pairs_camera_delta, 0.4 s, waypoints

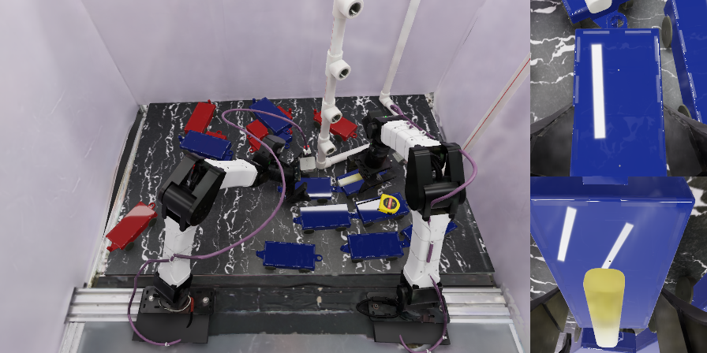R 298 14 1044, 5 54 84, 37 77 -51, 71. L 137 35 1023, 91 25 33, -5 85 -52, 71. Camera 939, -5 -53 -84

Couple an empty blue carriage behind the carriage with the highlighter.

R: position x=+0 y=+0 z=+2 rotation rx=+0.0 ry=+0.1 rz=-0.2 grip=-13 | L: position x=+0 y=-2 z=+1 rotation rx=+0.0 ry=-0.5 rz=-0.4 grip=-12
